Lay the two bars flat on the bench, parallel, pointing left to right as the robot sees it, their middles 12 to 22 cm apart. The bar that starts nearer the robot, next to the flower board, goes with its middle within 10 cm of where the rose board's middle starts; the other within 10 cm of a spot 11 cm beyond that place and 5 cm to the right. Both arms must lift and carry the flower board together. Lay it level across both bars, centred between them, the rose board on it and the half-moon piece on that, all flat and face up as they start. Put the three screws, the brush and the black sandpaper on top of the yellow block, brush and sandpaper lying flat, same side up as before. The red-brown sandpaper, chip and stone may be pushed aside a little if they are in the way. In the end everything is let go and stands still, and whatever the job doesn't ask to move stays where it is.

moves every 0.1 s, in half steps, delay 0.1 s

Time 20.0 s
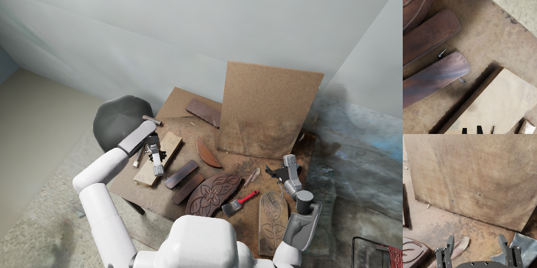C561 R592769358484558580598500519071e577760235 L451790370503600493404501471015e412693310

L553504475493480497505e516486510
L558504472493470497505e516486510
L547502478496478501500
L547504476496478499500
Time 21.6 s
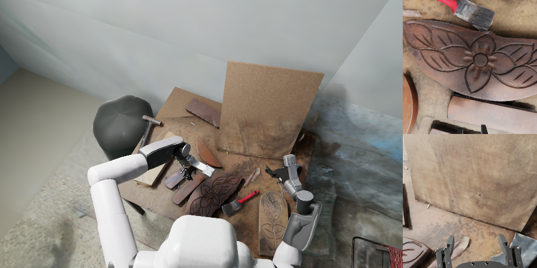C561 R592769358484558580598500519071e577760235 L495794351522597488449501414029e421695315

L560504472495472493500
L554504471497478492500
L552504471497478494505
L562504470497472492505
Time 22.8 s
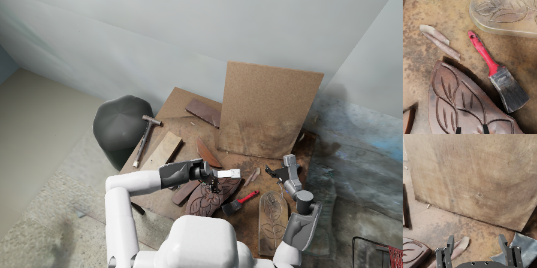C561 R592769358484558580598500519071e577760235 L528796338538592502502502400034e428717311

L562504468498472490500
L555504465497478492500
L555504465497478492500e536556472
L562504468499474492500e545560464
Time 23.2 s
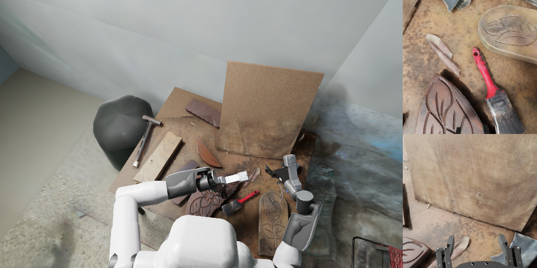C561 R592769358484558580598500519071e577760235 L538797333542590511521502402034e434731305

L551504467499480494500
L546504468497482492500
L541504477499482494500
L537506476497484494500e530518485
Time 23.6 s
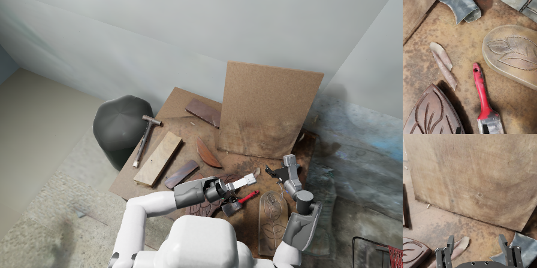C561 R592769358484558580598500519071e577760235 L548797329543588519536502407034e442741299

L529506479497488496500e520502499
L519502493502492500500
L513500492
L511502492500496498500
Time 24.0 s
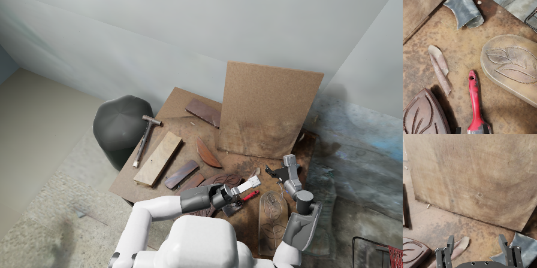C561 R592769358484558580598500519071e577760235 L554798326544587522544501410034e447744296

L512502496500494498500e505486517
L515502490500494498500e508480523
L508500501504496501500
L511500494502496500500
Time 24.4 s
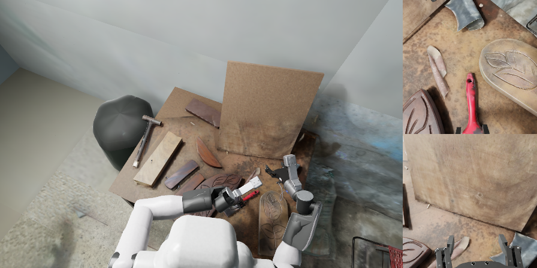C561 R592769358484558580598500519071e577760235 L556798325544587524548500412034e448742298

L511500494
L507502493e504488514
Le501484516
L497500505
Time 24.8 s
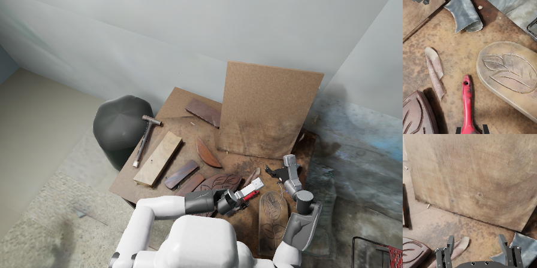C561 R592769358484558580598500519071e577760235 L558798324544586525549500413034e450742298

L496502503
L496502503
L496502503
hold
hold
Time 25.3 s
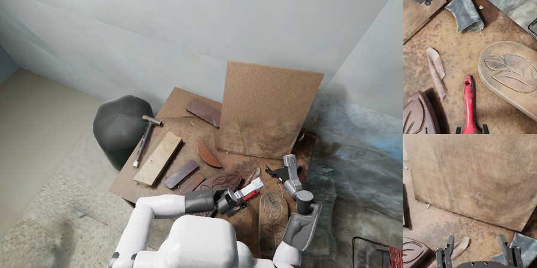C561 R592769358484558580598500519071e577760235 L558798324544586525549500413034e450741299

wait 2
L509518505500498500500
L516538510
L522552511
L522558511
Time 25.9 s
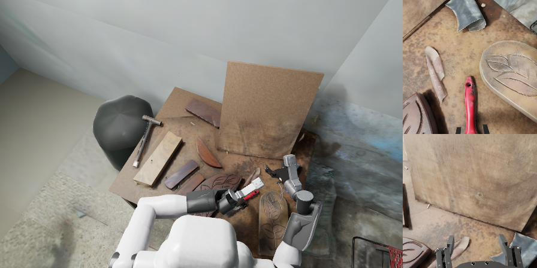C561 R592769358484558580598500519071e577760235 L560803326544586525550500413034e452741299

L518548509
L513538506
L509518503
L504504499
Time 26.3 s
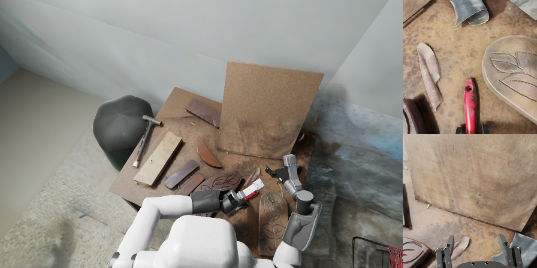C561 R592769358484558580598500519071e577760235 L563812328544586525550500413034e456741299

L504498499500500500466
L502498500500500500466
L502498500500500500478
L502498500500500500479
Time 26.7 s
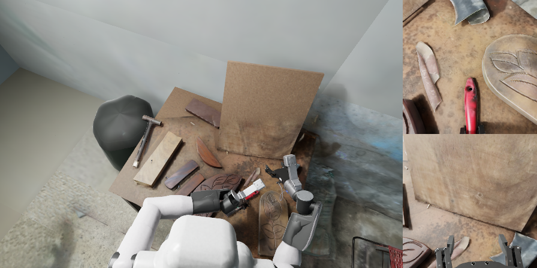C561 R592769358484558580598500519071e577760235 L563813328543586525550500413021e457741299

L502498500500500500479
hold
L500486500
L500474500
L500454500
L496444501
L498450498
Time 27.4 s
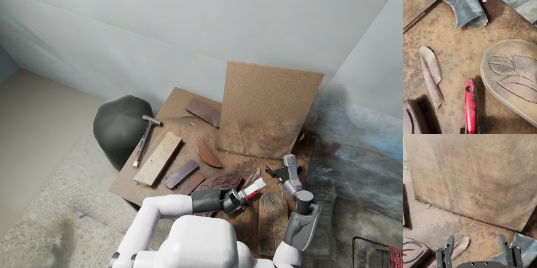C561 R592769358484558580598500519071e577760235 L563806327543587525550500413021e456740299

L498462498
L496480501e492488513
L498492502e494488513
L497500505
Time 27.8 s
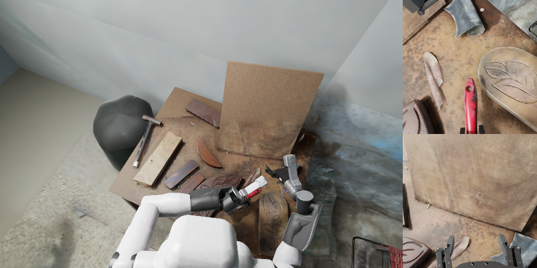C561 R592769358484558580598500519071e577760235 L563800327544587525550500413020e455739300

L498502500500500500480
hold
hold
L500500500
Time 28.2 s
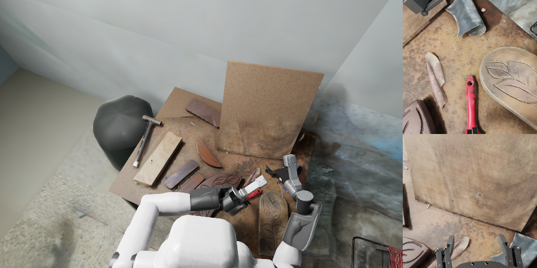C561 R592769358484558580598500519071e577760235 L562800327543586525550500413000e455739301

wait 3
L502502500500500500514
L502506502500500500508
L506512501500500500514
L509516503500500500508
L511522502500502500518e513488508
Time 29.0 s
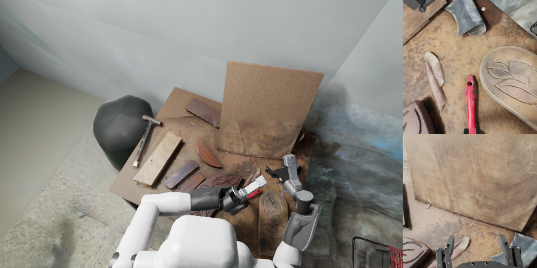C561 R592769358484558580598500519071e577760235 L563802327544586525550500413012e455739301

L513526504500502500513e515488508
L513536508502500502510
L518546509
L515542504
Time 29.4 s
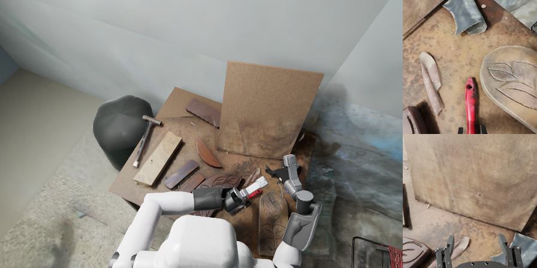C561 R592769358484558580598500519071e577760235 L566808329544586525550500413028e458737302

L509532503
L506518501
L502508500
L502500498500500500471
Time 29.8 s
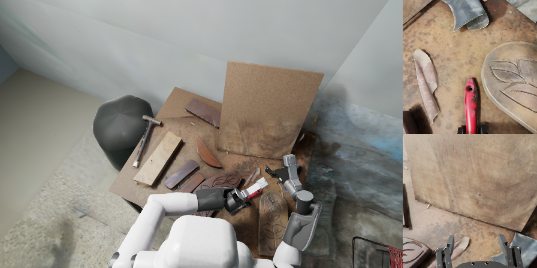C561 R592769358484558580598500519071e577760235 L567813329543586525550500413029e462738301

L502500498500500500471
L502500498500500500479
L502500498500500500479
L502500498500500500479
L502488500
L500474500
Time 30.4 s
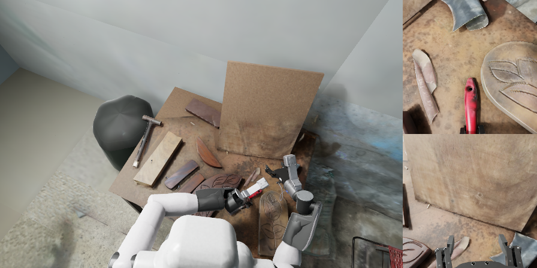C561 R592769358484558580598500519071e577760235 L567813329543587525550500413021e462738301

L500454500
L496442503
L496448503
L496458503
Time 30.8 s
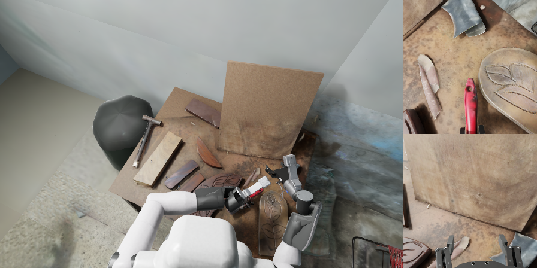C561 R592769358484558580598500519071e577760235 L567805328543587525550500413021e460737302

L496478503
L501492504
L498500502
hold
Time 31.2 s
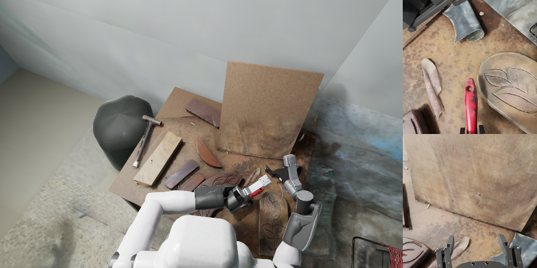C561 R592769358484558580598500519071e577760235 L567801328544586525550500413021e459736303

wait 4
L486486512
L473472523500496500490
L459462537500492500490
L453462538500494498490
L450462542502492498490e453474522
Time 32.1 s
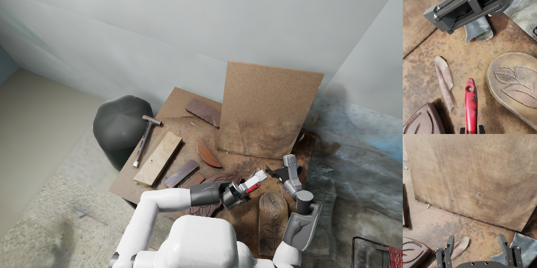C561 R592769358484558580598500519071e577760235 L561796333543587526552500415021e454735304

L446470543500492500490e453470522
L445476547502492502490
L443482546502492500490
L462488530
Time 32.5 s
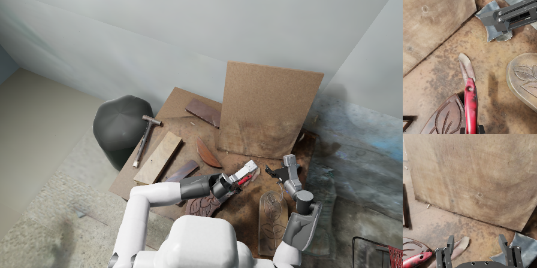C561 R592769358484558580598500519071e577760235 L550790341541587529557500418021e445731307

L459492533500494500490
L451494538500492500490e461474510
L441494548500490500490e455470509
L459496533
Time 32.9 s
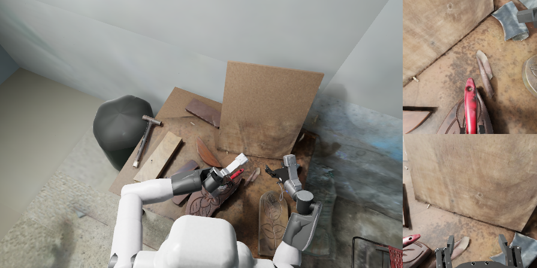C561 R592769358484558580598500519071e577760235 L540789349540586531561500421021e437728308

L458498531500494500490
L451496536500492500490
L439494548502490500490
L461494533
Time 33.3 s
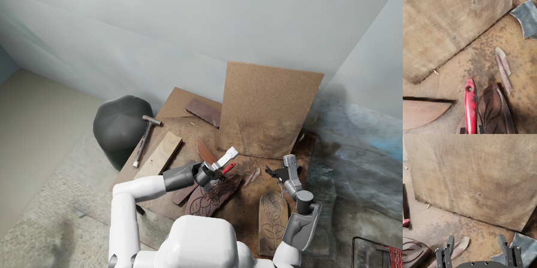C561 R592769358484558580598500519071e577760235 L530789356538587532565500424021e431725309

L461496533500494500490
L452496540500492498490e470476503
L437496551500490500490e465474499
L455498536500494502490
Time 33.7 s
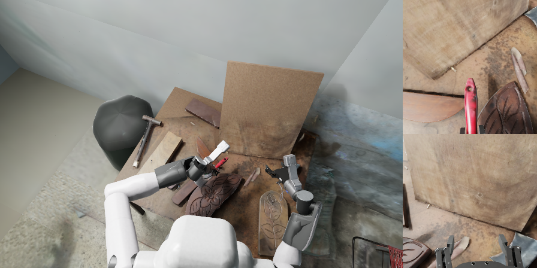C561 R592769358484558580598500519071e577760235 L521788363537586534568500427021e425722308

L457498533500494502490
L450496540500492500490
L437496551502490500490
L457496535502492500490
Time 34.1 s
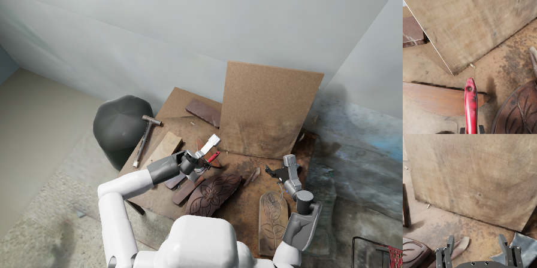C561 R592769358484558580598500519071e577760235 L512787370535587536571500430021e420719308

L457496533500492500490
L450496540500492500490
L435494551500490500490
L457496535500492500490
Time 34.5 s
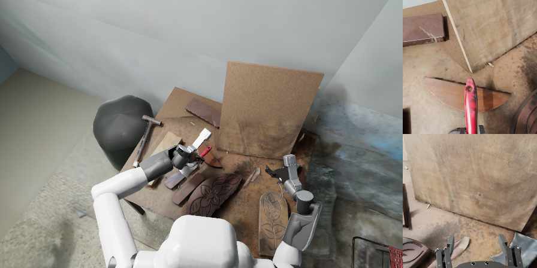C561 R592769358484558580598500519071e577760235 L502787377533587537575500434021e416717307

L457496535502492500490
L449496539500494500490
L435496549500490502490
L455498536500492502490
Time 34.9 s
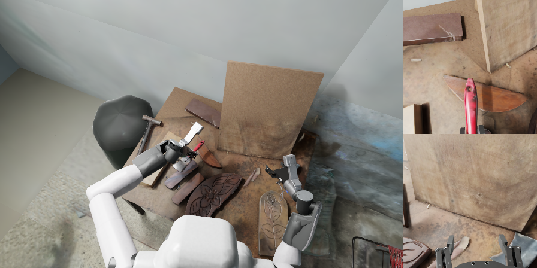C561 R592769358484558580598500519071e577760235 L492786385532586539578500438021e413714306

L458500531500494500490
L449500539500492500490
L435498549502490500490
L457498533500494500490
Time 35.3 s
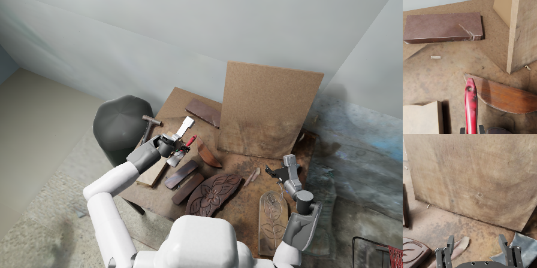C561 R592769358484558580598500519071e577760235 L483786392529586541581500442021e412712306

L455500534500492502490
L449502539500492500490
L441502546500492500490
L457502533500494500490
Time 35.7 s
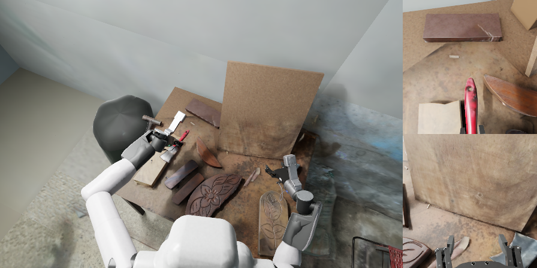C561 R592769358484558580598500519071e577760235 L473786400527587542584500446021e412710307

L461510533502492500490
L459522535500492500490
L451528536500492502490
L470518525
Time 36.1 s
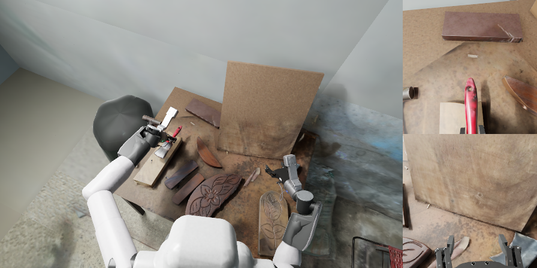C561 R592769358484558580598500519071e577760235 L464789407525586544587500450021e413710308

L488524512
L497532505
L498536500
L498532498
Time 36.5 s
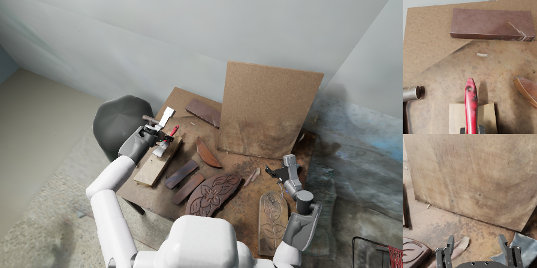C561 R592769358484558580598500519071e577760235 L460793410524586545587501451021e416711309

L500524500
L500518498
L502516500
L502516500
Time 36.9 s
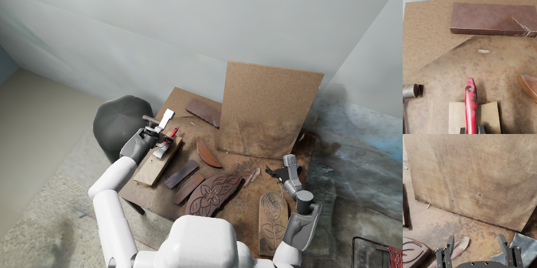C561 R592769358484558580598500519071e577760235 L460797410524586545587501452021e417713309

L504518497
L502518498
L502516498
L502510498
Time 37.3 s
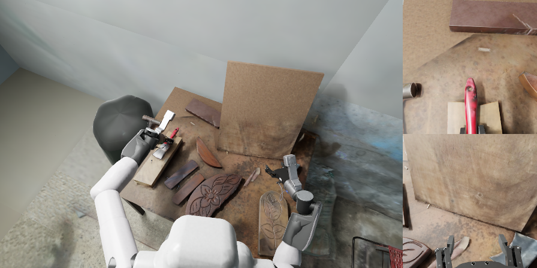C561 R592769358484558580598500519071e577760235 L460800410524586545587501452021e418714309

L504506499
L504504499500500498515
L502504500500500498515
L500502498498500500513
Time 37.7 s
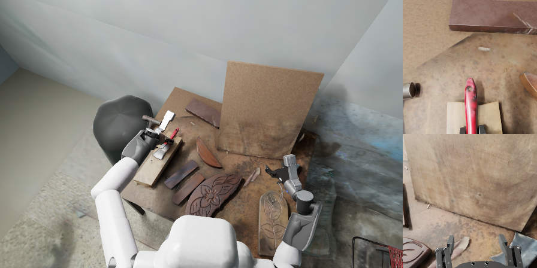C561 R592769358484558580598500519071e577760235 L460801410524586545587500452027e419714309

hold
hold
hold
hold
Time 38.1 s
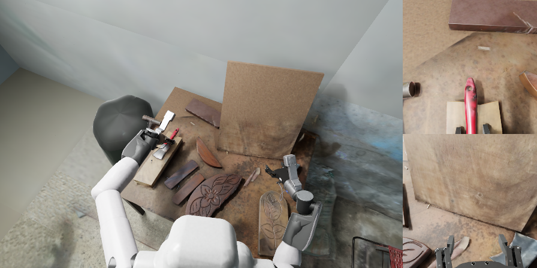C561 R592769358484558580598500519071e577760235 L460801409524587544587500452035e418714309

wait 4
R494502501498494500500 L497484492
R486504500496486499500 L492468485
R478506502494478499500 L496446476
R474508502493474497500 L505436469500498498500
R484508501493480497500 L512448474
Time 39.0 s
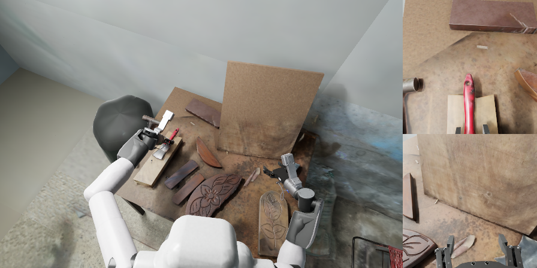C561 R589770358476561576595501530071e583758236 L460794405524587543588500452035e413712307

R484508501493480497500 L527474469495498497500
R482508501493478497500 L546494456491496495500
R482506501493476497500 L559502450491498493500
R488504500496484499500 L537502466493498495500
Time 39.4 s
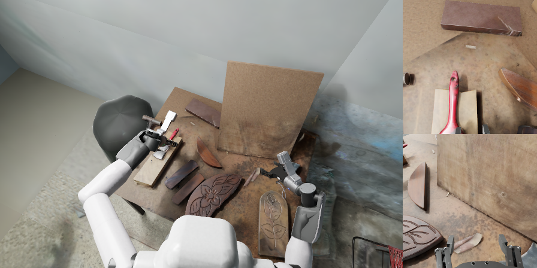C561 R585771357465565568589501545071e591755239 L466789398525588540589496454035e410711305

R490504500497486496500 L535502468493498497500
R483508497495480497500e548472507 L546504460491496495500
R481508497493476495500e558462511 L560506448491498493500
R498508498495486493500 L539504465495500497500
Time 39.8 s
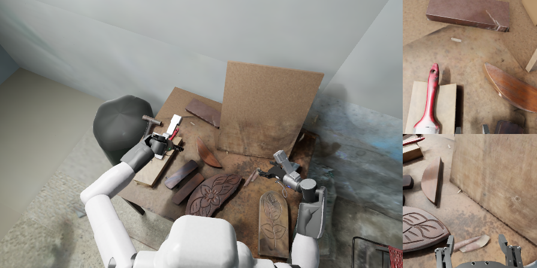C561 R581772357458567561583501556071e597751241 L475790390527590535590490457035e410714304

R492506499497484496500 L539502467493500497500
R485508496495478497500 L548502460491496495500
R487508496495478495500e548460519 L561504450491498493500
R492502499497486496500e542462509 L539504467495500495500
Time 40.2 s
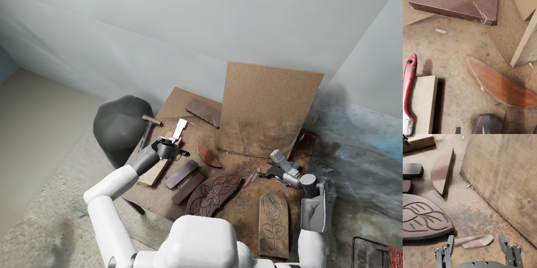C561 R579774356452570553574501567071e604746244 L483791382528591531590486459035e412717304

R499508496495486493495 L537502468495498495500
R491508495495480493495 L546502460493496495500
R489508496497476492500 L561504450491498493500
R494504499497486496500e531464513 L539502467493500497500
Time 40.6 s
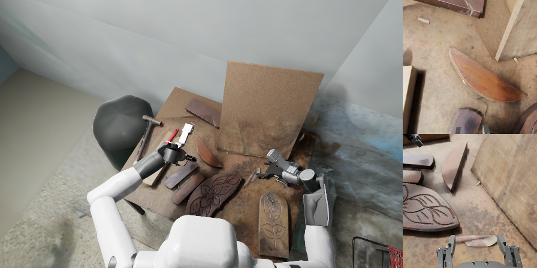C561 R577775355448573544565500576067e610740247 L492791374531591527590481462035e413719304

R495504497497486496500e534458513 L539502467493500497500
R499510492496480490500 L548504460493496495500
R494510491496476490500 L561504450491498493500
R495504497499486494500 L537502466493500495500
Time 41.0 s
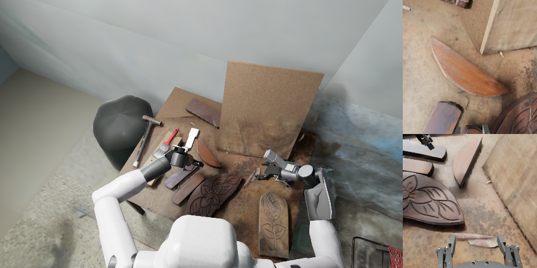C561 R575777354446576535554500584066e615733251 L501792367533592522590476464035e416722304

R498504498499486496500e521466515 L538502470495498495500
R495508493499480494500e526458520 L546504460493496495500
R505508491498478490500 L560504448491498493500
R499502494499486494500 L537502466495500495500
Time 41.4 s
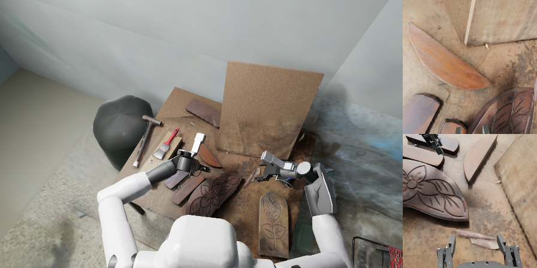C561 R573778352444578527543499590066e618728254 L510793359536591518590471467035e420725304

R499504496501486494495 L537504466495500495500
R498508490501480492495e513470518 L546504458491498495500
R496508488499478492500e514464522 L558504446489498494500
R505504495501486492500 L537504466495498497500e521526491
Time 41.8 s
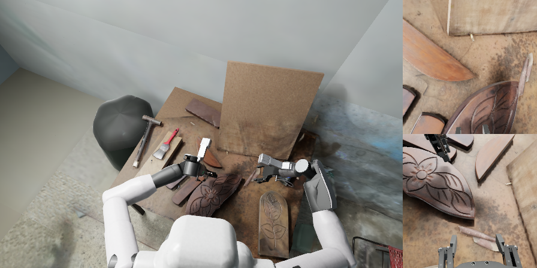C561 R572780350445581520530497595062e619725257 L519793351539591514589466470035e423727304

R503502493501486494500 L537506464495500497505e520528489
R502508488501480492500 L550504456491498493505
R500508488501476492500e507474517 L560502448491498491500
R497504492501486496500e510470513 L537502468495498495500
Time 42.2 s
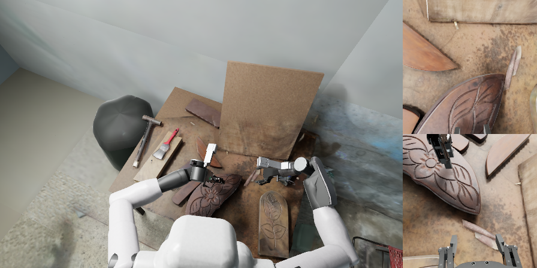C561 R572781348447584513517495598062e620722260 L528794343542590510588462473039e428732303

R507504495503488493500 L535504466493500495500
R506506487505480493500 L546504456491498495500
R503508483503476491500 L557506448491498493500
R502506489501486494500e508476509 L537504464495500495500e522524486
